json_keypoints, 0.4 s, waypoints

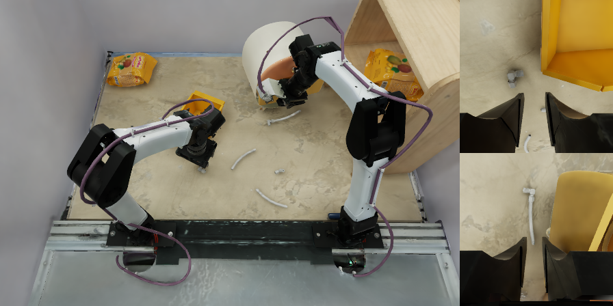R 408 -142 123, 7 40 -92, 92 32 21, 22. L 239 122 47, 23 12 -97, 89 -43 16, 33. Camera -168 31 879, 46 1 -89, 1 -100 -1
{"right": {"points": [398.9, -189.3, 232.6, 388.2, -148.5, 118.3, 427.0, -135.2, 127.1]}, "left": {"points": [211.3, 107.5, 162.8, 262.6, 110.7, 51.2, 215.5, 133.4, 42.8]}}

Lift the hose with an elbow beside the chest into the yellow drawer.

{"right": {"points": [397.3, -196.6, 250.1, 390.8, -157.7, 134.8, 429.7, -144.6, 144.8]}, "left": {"points": [203.8, 120.3, 150.7, 250.5, 139.6, 38.6, 202.7, 162.5, 35.3]}}
